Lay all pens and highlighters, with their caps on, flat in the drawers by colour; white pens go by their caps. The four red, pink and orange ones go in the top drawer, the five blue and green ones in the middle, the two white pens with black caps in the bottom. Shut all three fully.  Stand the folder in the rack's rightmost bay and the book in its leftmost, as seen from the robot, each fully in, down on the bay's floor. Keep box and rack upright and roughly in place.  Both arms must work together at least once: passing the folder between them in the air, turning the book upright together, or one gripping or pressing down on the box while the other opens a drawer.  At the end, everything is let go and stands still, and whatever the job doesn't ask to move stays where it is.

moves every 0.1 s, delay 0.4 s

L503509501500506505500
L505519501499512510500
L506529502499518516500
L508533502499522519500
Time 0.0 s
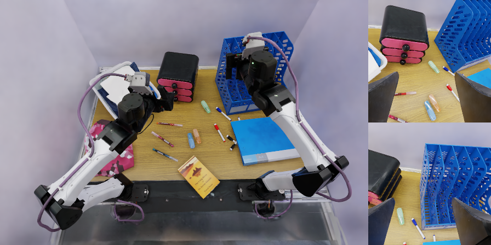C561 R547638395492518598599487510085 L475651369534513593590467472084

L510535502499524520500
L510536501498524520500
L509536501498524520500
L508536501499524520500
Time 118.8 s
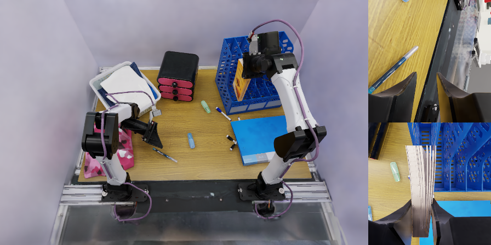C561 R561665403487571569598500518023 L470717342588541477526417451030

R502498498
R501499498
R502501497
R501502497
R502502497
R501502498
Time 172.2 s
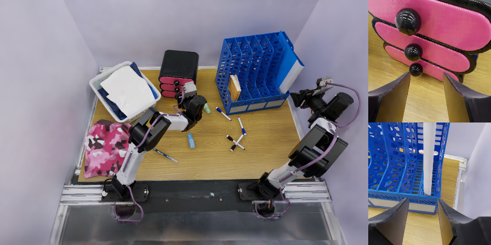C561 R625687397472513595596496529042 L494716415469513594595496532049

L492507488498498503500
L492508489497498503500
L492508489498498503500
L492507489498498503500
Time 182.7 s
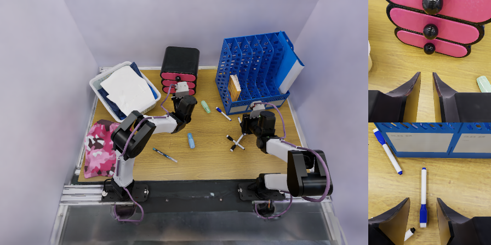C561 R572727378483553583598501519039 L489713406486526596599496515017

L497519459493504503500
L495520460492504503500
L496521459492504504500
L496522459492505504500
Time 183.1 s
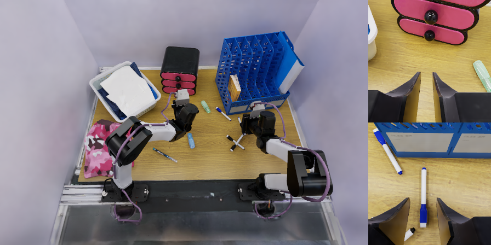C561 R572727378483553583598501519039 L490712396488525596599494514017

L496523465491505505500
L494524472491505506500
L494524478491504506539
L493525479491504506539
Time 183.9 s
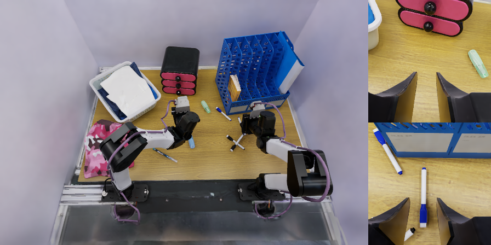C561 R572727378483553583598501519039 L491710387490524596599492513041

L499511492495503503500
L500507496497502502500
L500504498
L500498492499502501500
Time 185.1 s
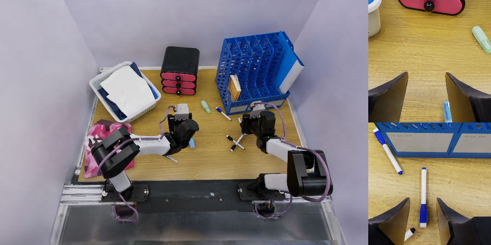C561 R572727378483553583598501519039 L490714376495532595600498506056

L496499495501510502500
L500495500502508501500
L503494504502506500500
L504494506503503500500
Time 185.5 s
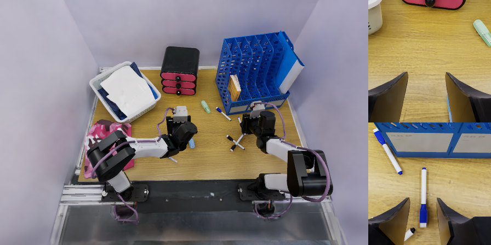C561 R572727378483553583598501519039 L488715372498535594600500502056

L502495506503502500500
L500494506
L500495506
L499495506
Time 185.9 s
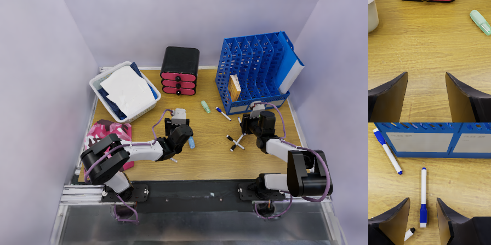C561 R572727378483553583598501519039 L488715370505536593600501495056

L499497505
L499499503
hold
L499502500
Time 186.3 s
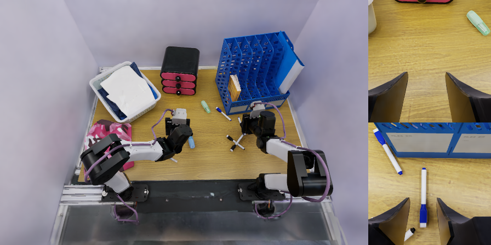C561 R572726378483553583598501519039 L488714371506534594600501493056

L499503500
L499503500
L499503500
L499503499
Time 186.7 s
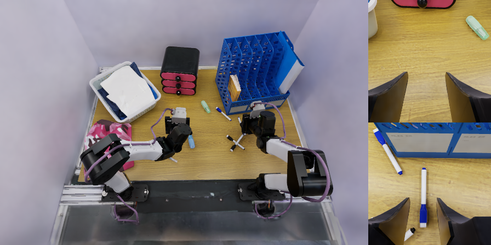C561 R572726378483553583598501519039 L488713372506532594600500493056

L500502499
L500502499
L500502499
L500502499
L498504495498508502500
L497506490497516504500
L496506485497523506500
L500496485498528504500
L505490487500530502495
L507491487500531502495
L507495485499531504495
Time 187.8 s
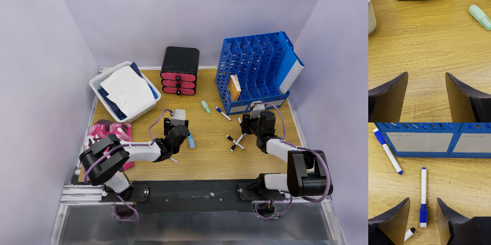C561 R572727378483553583598501519039 L486718370510537592599505487056

L507497484499532504500
L506497483499533505500
L504501480498533505500
L503502479498533506500
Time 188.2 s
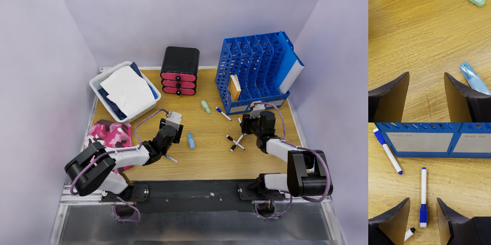C561 R572727378483553583598501519039 L483719366530542586593508464052

L504504477497534506500
L503504476497535506500
L503505474497535506500
L503503473497535506500
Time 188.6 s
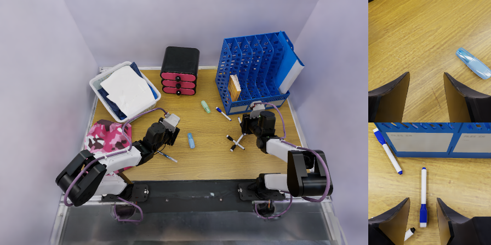C561 R572727378483553583598501519039 L481719363548545575581510442051

L504500474497535505500
L504496477498535504495
L505491481499535503495
L506489482500535502495
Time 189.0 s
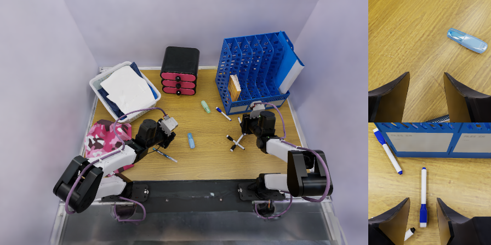C561 R572727378483553583598501519039 L479722358562552558563511423051

L504493478498536503500
L502496475497536503500
L500496474497536502500
L499495472497535502500
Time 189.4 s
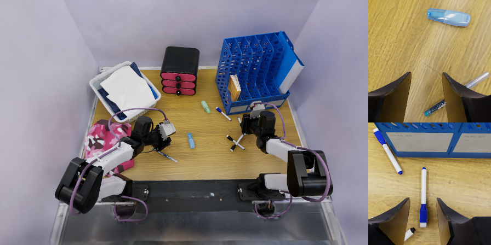C561 R572727378483553583598501519039 L476725353571559537539511409046

L498494471496534501500
L501492476497527499500
L500491478497525499500
L499491480496524499500
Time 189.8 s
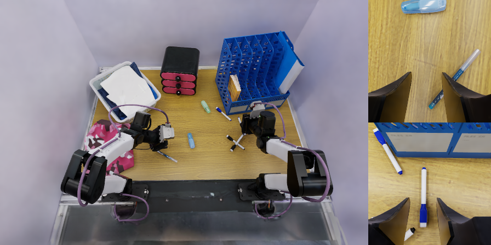C561 R572727378483553583598501519039 L475726348574565514511509401045

L500489484497520498500
L500489486496519498495
L500489484496518498495
L500489486495518498500
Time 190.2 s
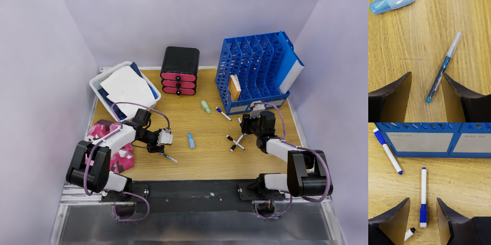C561 R572727378483553583598501519039 L472728343571570494486506401045

L500490489495516498500
L500492490495515499500
L500492491495512499500
L500492492495511500500
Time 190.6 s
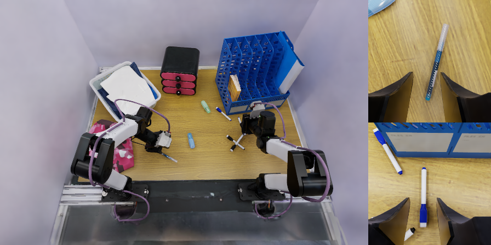C561 R572727378483553583598501519039 L471728341567572481469504405040

L500491492496508500500
L501490494497505500500
L502490494497503499500
L502489495497502499500
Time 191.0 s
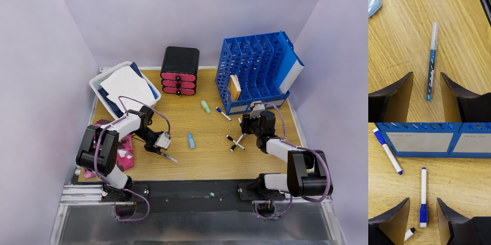C561 R572727378483553583598501519039 L470729339564571471456502410040

L503489496497502499500
L503491496497501499500
L502494495497501499500
L501497495497500499500
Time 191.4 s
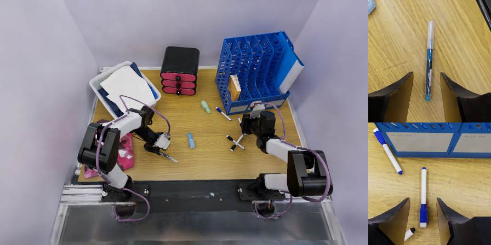C561 R572727378483553583598501519039 L470729339562572467453501412040

L502498496
L502498499
L503498500
L503498501
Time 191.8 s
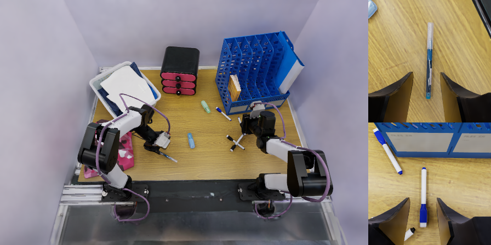C561 R572727378483553583598501519039 L470727339561571466452499412040

L503499501
L502499501
hold
hold
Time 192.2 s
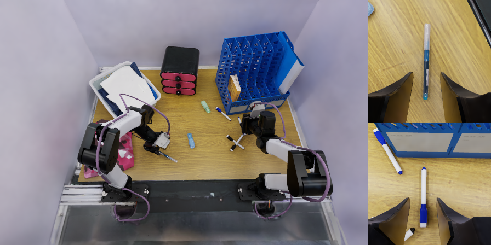C561 R572727378483553583598501519039 L470727338561571465452498412040

hold
hold
R490495511503506500500 L504507502502500500500
R481490521507512501500 L508514502503500499500
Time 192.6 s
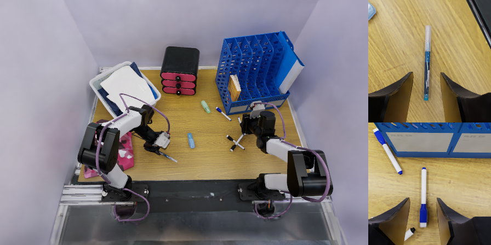C561 R572727378483553583598501519039 L470727338562570465452499412040

R481489522507512501500 L508515502503500499500
R479487528508512502500 L505518497
R478482532510512502500 L502521491
R471482534510511503500 L501522488497499502500
R462484532510508503500 L500521488496499502500
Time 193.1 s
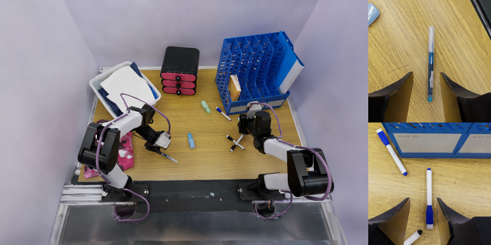C561 R568727378485553583598499518039 L472727339563570466451502413040

R464485532509508503500 L499520490496499502500
R464485531509508503500 L498519490497499501500
R463486531508508502500 L498518489497499501500
R462487530508508502500 L498517489497499501500
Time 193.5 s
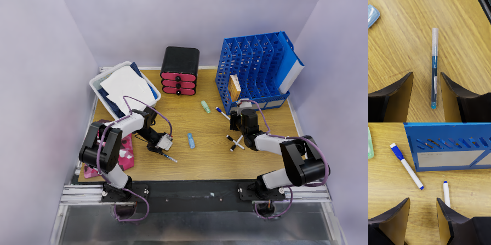C561 R558727384490550586599498513039 L474731339563571467450504413040

R463488529508508502500 L498517491497499501500
R463490528507508502507 L497517490497499502500
R463490528507508502507 L496517489496499502500
R462490528507507502505 L496516488496499502500
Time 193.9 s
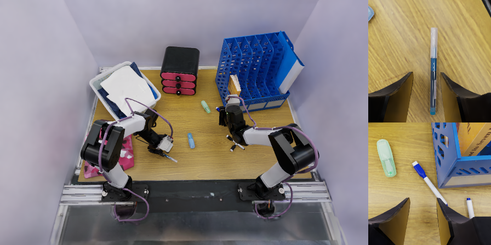C561 R546725390492546588599497510039 L474734338563570467450504413040

R462493526506507502500 L495515488496499502500
R463496524505507501500 L495514487496499502500
R466498522504507500500 L495512487496499502500
R466499522504506500506 L494512488496499503466
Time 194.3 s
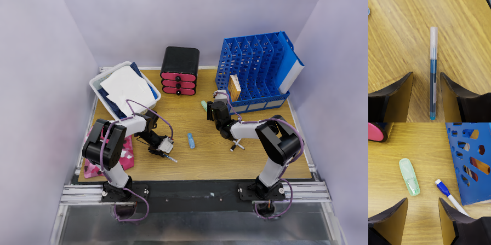C561 R532723398495541591600497507045 L474737338563570467450504413040

R466500521504506499506 L494512488496499503466
R471501519503506499500 L494512489496499503477
R469501519503506499500 L494512489497499503500
R468501519503506499500 L494511489497499503500
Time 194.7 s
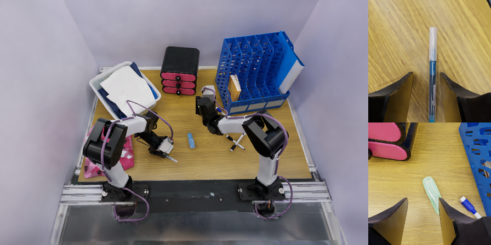C561 R518720405497535594600498504047 L474737338564569466450503413029

R475502516502506499500 L493511490497500504500
R473504516502505499505 L493512490497500504500
R471505516502505498505 L492512490497500504500
R477505514501505499500 L492511490497500504500
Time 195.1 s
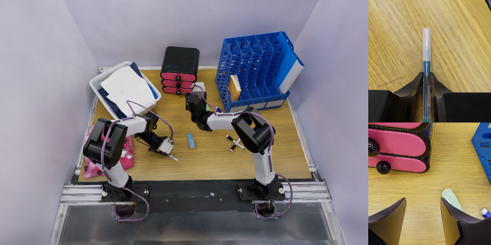C561 R508719411499532595600498502051 L475738337564569466451503413009

R478505512501504499500 L492511490497500504500
R480506510501504499500 L492511490497500505500
R478503513502504500500 L490497487495501506500
R476503513502503501500 L488482483492501508500
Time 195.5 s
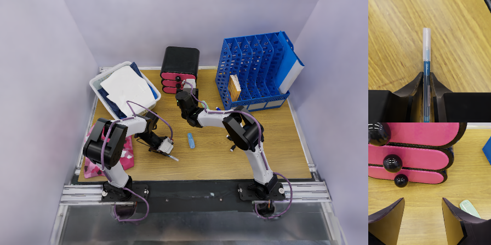C561 R498717416501528596600499499055 L475738337565568466451503413009

R485506507 L479471486493499507500
R493507504 L474459493496496505500
R500508501 L479459504501496502500
R501508502 L473461509504491501500
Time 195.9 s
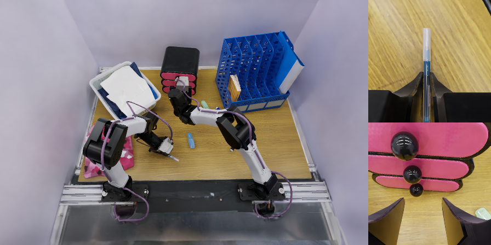C561 R490716420502525597600500498055 L475737336565568465451502413009

R500507501 L467466506504488501500
R500505501 L467471504503488501500
R500502500 L464471503504486500500
L462473500503486500500
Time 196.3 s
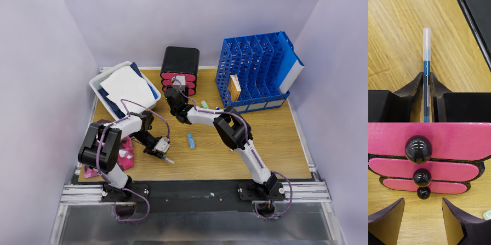C561 R488716421503524597600500497055 L469731332563568463455493411009

R499498500 L466477499502488501500
R499498500 L465479502502486501500
L464480506502485501500
L469482508503487501500
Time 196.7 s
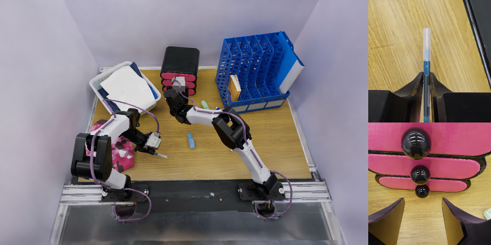C561 R488718421505525597600499496055 L459724335568569475470495405009

L467482516504485502500
L467481523505485502500
L470482524505487502500
L467486527504485502500
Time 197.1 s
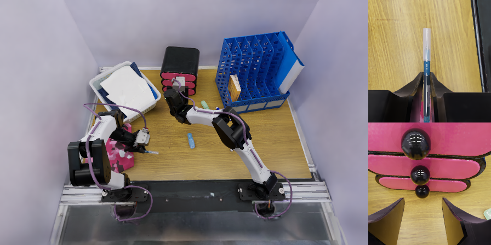C561 R488718421505525597600499495055 L449721336572568487488494401009

L471490525503486502500
L471491526503485502500
L478490522503488502500
L480489522504490502500
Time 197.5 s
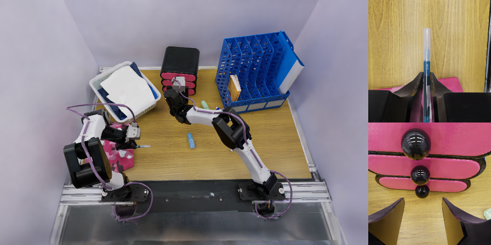C561 R488718421505525597600499495055 L439718342572569502506497400009

L481489521504491502500
L480489521504490502500
L481489520504491501500
L484489518504493501500
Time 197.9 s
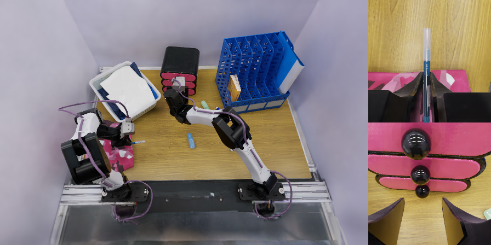C561 R488718421505525597600499495055 L434719346571569509516496401009

L485489517504494501500
L486488517504494501500
L486488517504493501500
L485488517505493501500
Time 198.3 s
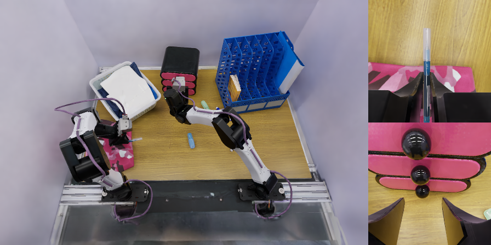C561 R488718421505525597600499495055 L430719349570570513523495403009

L487488516505494501500
L489488514505496501500
L492487513505497501500
L493487512505497501500
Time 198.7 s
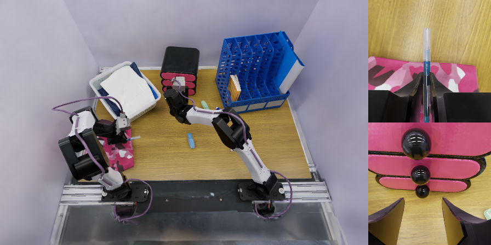C561 R488718421505525597600499495055 L428719350570570516527495404009

L493487512505497501500
L493487511505497501500
L494488510504498501500
L497491506503498500500
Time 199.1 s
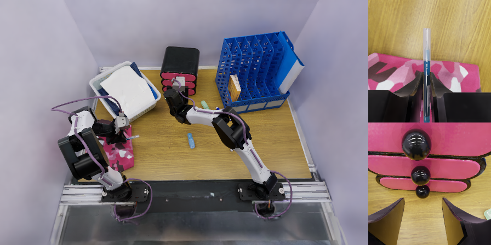C561 R488718421505525597600500495055 L427720351569570517529495404009

L500494502
L501496500
L501497499
L501498499
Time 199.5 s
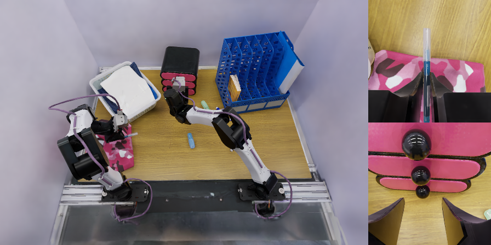C561 R488718421505525597600500495055 L425718354568571520531498405009

L501498499
hold
hold
hold
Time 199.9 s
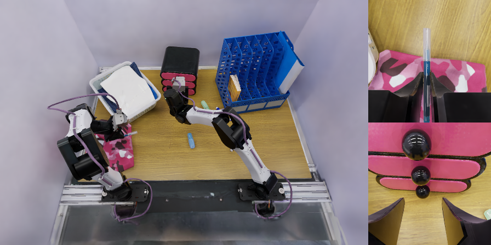C561 R488718421505525597600500495055 L424717354568570522532499405009

hold
hold
hold
hold
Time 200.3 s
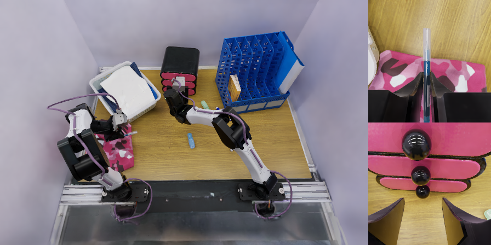C561 R488718421505525597600500495055 L425716354568570522532499405009

R499501507499499499500
R498502513
R498501519
R500504524
R504512523497500496500
R509516523496501494500
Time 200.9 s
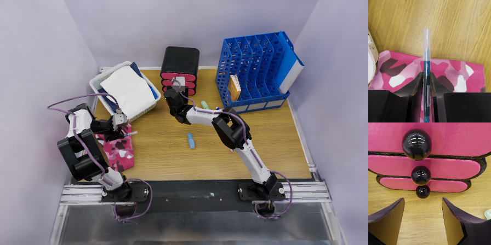C561 R487718421504525597600500496055 L425716354568570522532499405009

R511516522496501494500
R510513521497501495500
R508512515497501496500
R507512510497501496500
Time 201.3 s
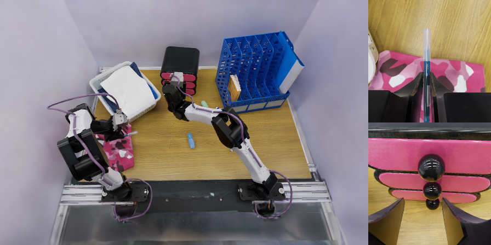C561 R484714427502522597600504497055 L425716354568570522532499405009

R507513506497501496462
R506513505497501496462
R506513505497500496473
R504512505498500497488
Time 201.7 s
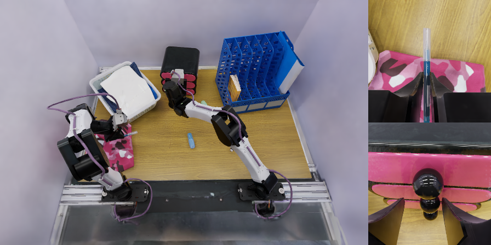C561 R485715431503523597600503497055 L425716354568570522532499405009

R503512504498500497488
R504511503498500497488
R504511502498500497490
R504511501497500498490
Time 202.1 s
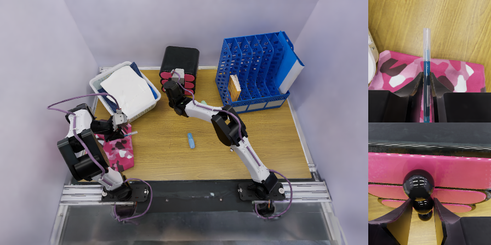C561 R486715431504523597600502495030 L425716354568570522532499405009

R504510495498500498490
R504508489499500499490
R505508482499499499490
R506508475
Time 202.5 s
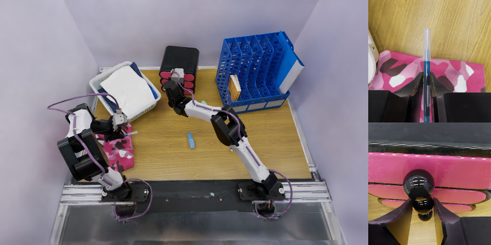C561 R486715432504523597600502495030 L425716354568570522532499405009

R507507469497498498490
R508507466496498498490
R510508463496499497490
R512507462496499497490
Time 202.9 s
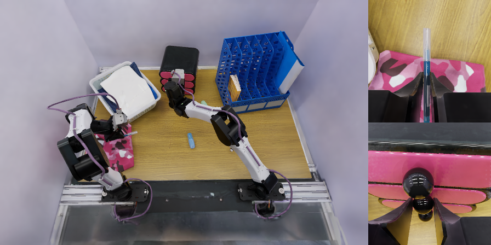C561 R486715431503520598600503496030 L425716354568570522532499405009

R512508457496500497490
R512508452496501497490
R511508448496502497490
R510509444496504496490
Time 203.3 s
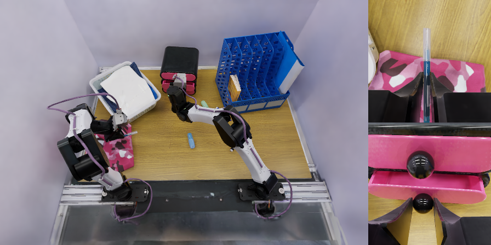C561 R487715425499520598600504501030 L425716354568570522532499405009

R510509455496505496490
R509509454496505496490
R509509453496504496490
R510510459496503496490
